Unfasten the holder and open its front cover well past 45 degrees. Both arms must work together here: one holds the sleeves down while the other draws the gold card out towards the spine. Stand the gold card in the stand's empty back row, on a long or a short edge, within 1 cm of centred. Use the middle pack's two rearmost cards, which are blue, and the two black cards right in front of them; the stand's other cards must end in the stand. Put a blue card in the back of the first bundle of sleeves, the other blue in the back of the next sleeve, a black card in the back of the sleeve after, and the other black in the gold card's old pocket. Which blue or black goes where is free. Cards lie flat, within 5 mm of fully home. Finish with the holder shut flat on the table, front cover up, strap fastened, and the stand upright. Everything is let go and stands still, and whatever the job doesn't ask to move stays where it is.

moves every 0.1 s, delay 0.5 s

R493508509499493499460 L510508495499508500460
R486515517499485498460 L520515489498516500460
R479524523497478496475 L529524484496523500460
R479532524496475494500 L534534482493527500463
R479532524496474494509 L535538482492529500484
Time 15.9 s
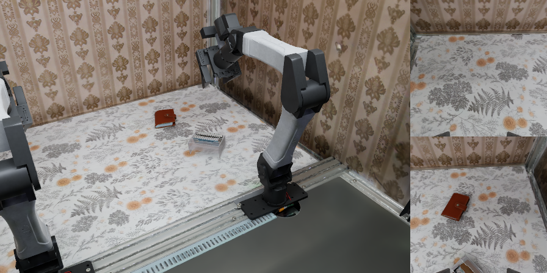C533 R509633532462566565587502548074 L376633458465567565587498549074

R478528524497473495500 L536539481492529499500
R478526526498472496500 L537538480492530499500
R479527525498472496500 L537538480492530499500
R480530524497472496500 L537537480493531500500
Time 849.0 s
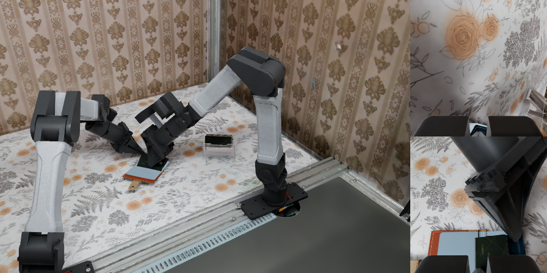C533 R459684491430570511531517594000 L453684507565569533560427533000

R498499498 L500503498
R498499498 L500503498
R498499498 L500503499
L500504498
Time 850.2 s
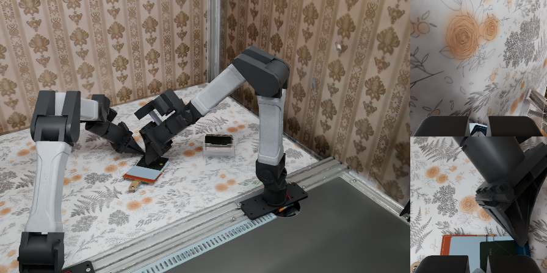C533 R457680489427567510529518594000 L453684507565569533560427533000

R511503508526504491500 L500504498
R514504509526505490500 L500504498
R515505509526505489500 L500504498
R516506509526506486500 L500504498
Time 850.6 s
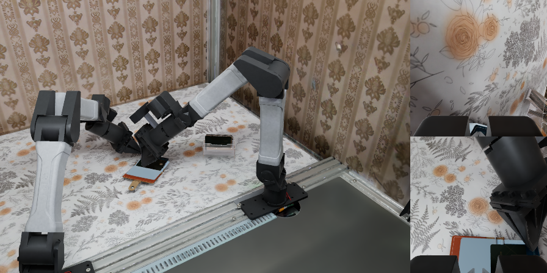C533 R455679485427567514526508596009 L453684507565569533560427533000

R515507510526508484500 L500503498
R514509510526509481500 L500503498
R509508512526510481500 L500503498
R506505512527510482500 L500504498
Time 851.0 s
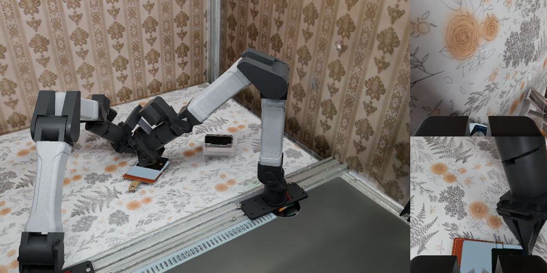C533 R454677484430565529525485596009 L453684507565569533560427533000

R506503511527510483500 L500503498
R507502510527510483500 L500503498
R507502510527509483500 L500503499
R506503511523512483500 L500504498
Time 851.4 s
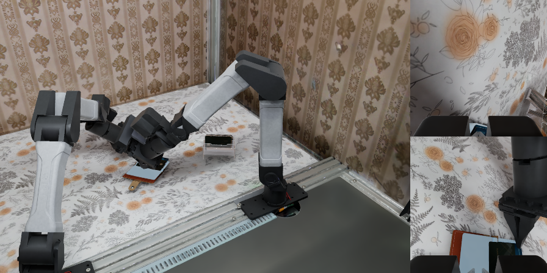C533 R456678482440566545524461589009 L453684507565569533560427533000

R507505512519514483500 L500503498
R505506512517516486500 L500504498
R502507510515516489500 L500504498
R501509508514516490500 L500504498
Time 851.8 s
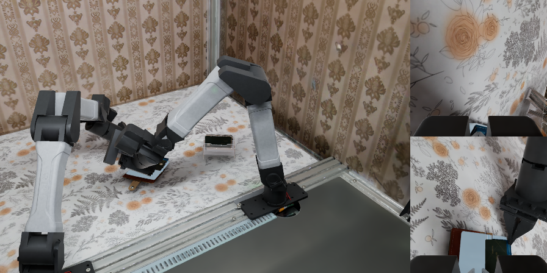C533 R455678481451563561522441578009 L453684507565569533560427533000

R500510507514516491500 L500503498
R499511506511511497500 L500503498
R498512506508507502500 L500504498
R502509506505503501500 L500504498
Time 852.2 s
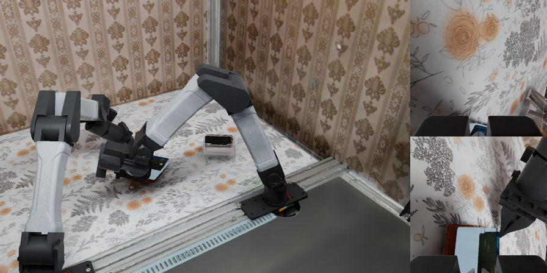C533 R457679483474558577513423562009 L453684507565569533560427533000

R502509506504502499500 L500503498
R503511506504501498500 L500504498
R504512507504501497500 L500503498
R505512507504501496500 L500504498
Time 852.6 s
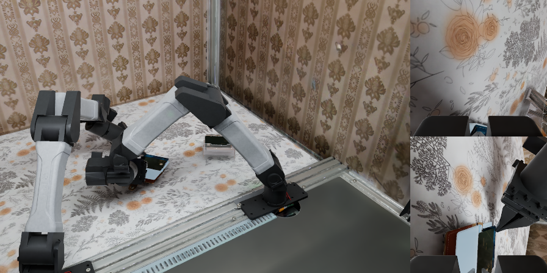C533 R457681484490552585512416553009 L453684507565569533560427533000

R508512507504501495500 L500503498
R508512506504501495500 L500503498
R508511506504501495500 L500503498
R508511506503501494500 L500504498
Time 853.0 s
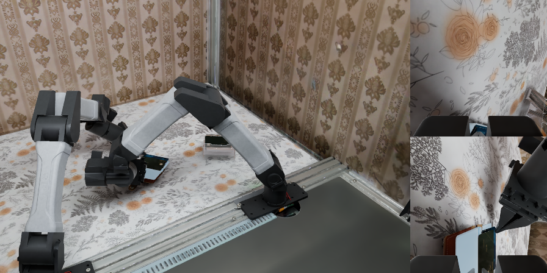C533 R456681485489550586516416552009 L453684507565569533560427533000

R508512506503501494500 L500504498
R507510504503500495500 L500503498
R506506503502500497500 L500503498
R504502503 L500503499
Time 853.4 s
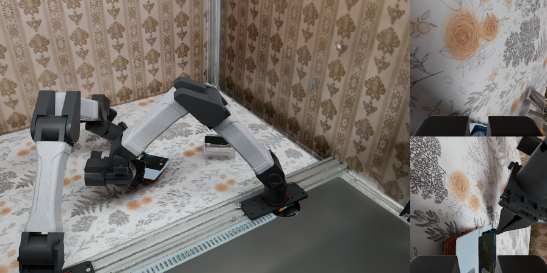C533 R455681485489550586517416551009 L453684507565569533560427533000

R502501502 L500504498
L500503499
L500503498
L500504498
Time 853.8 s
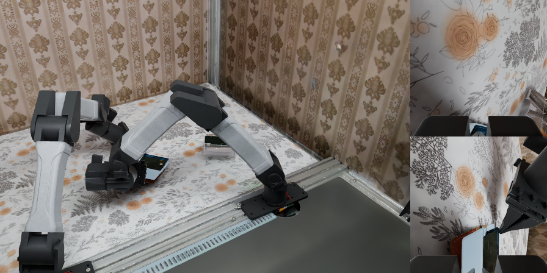C533 R456684485491549587514414549009 L453684507565569533560427533000

L500504498
L500503498
L500504498
R501501502 L500504498
R501501502 L500504498
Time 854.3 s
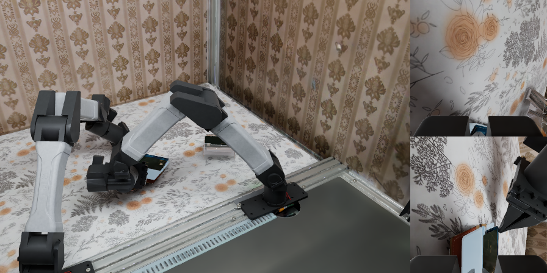C533 R457684485491548587514414549009 L453684507565569533560427533000

R501501503 L499504498
R501501503 L500504498
R502501503 L500504498
R502501504 L500503498
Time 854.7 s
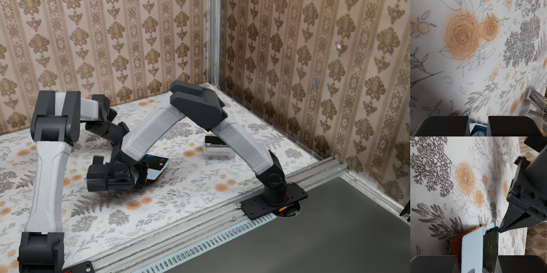C533 R457684486491548587514414549009 L453684507565569533560427533000

R502500504 L500503498
R503500505 L500503498
R503500505 L500503498
R503499504 L500503498
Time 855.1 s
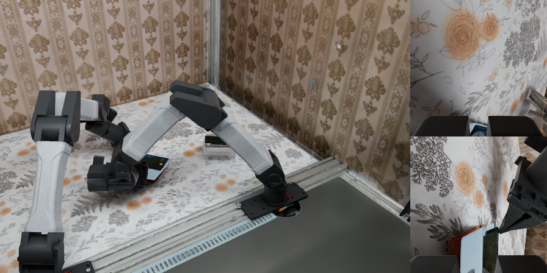C533 R457685486491547588513413548009 L453684507565569533560427533000

R503499505497501501500 L500503498
R503499505497501501500 L500503498
R503499505496502502500 L500503498
R503499505496502502500 L500503498
